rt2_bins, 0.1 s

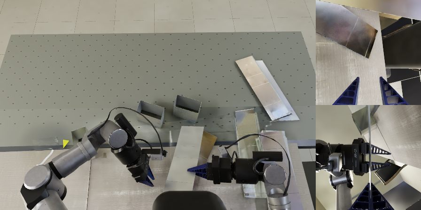R 289 -82 198, 16 95 -28, -46 -18 -87, 2. L 265 59 117, -44 -52 -73, -88 7 48, 32. Camera 62 36 1174, 46 0 -89, -1 -100 0

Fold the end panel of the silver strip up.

0 127 132 137 135 134 134 255 132 129 131 127 138 139 173
